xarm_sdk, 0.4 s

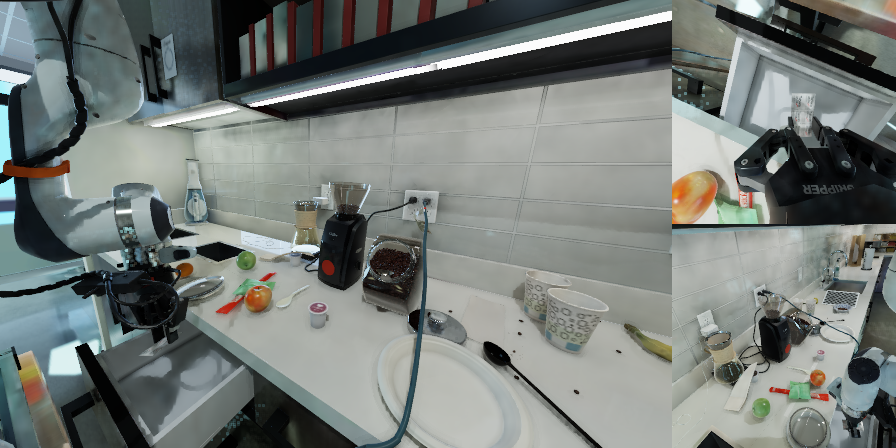R 268 136 -21, -3 -19 -98, -35 92 -17, 35. Camera 91 -410 355, 85 48 -21, 50 -86 4
arm.set_servo_cartesian([268.3, 135.6, -20.6, -170.0, -5.4, -160.1])
arm.set_gripper_position(336)

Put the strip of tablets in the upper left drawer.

arm.set_servo_cartesian([258.7, 138.5, -92.5, -170.5, -3.3, -160.6])
arm.set_gripper_position(237)
